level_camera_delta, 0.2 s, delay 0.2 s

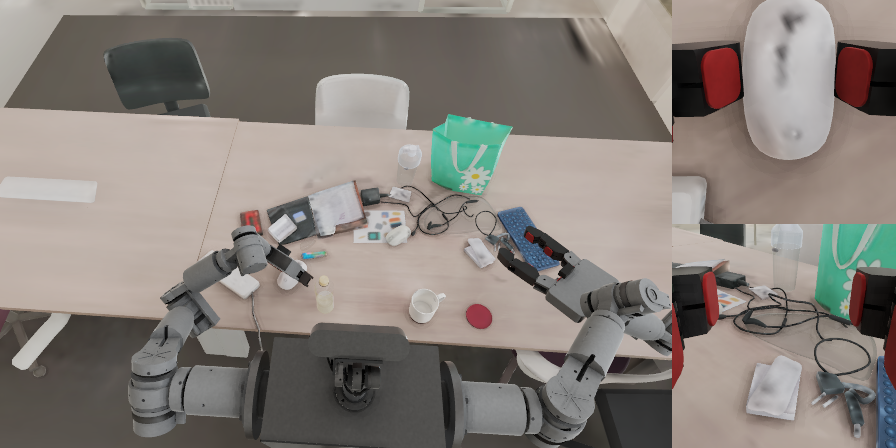R 582 1170 665, -58 18 79, 80 -4 60, 106. L -162 1327 644, 17 96 23, 79 0 -61, 42. Camera 1364, 0 84 54, 100 0 0

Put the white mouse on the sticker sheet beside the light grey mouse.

R499503501500500500499 L510447537501499499490
